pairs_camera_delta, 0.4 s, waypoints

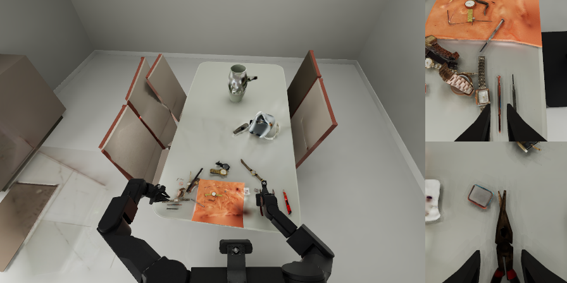R 294 342 1242, 2 20 98, 100 -4 -1, 39. L -257 328 1192, 75 43 49, -3 77 -63, 16. Camera 1200, -3 -64 -77

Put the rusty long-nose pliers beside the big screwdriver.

R: position x=+0 y=-6 z=-8 rotation rx=-0.2 ry=+0.0 rz=-0.1 grip=+1 | L: position x=+0 y=+0 z=+0 grip=+1
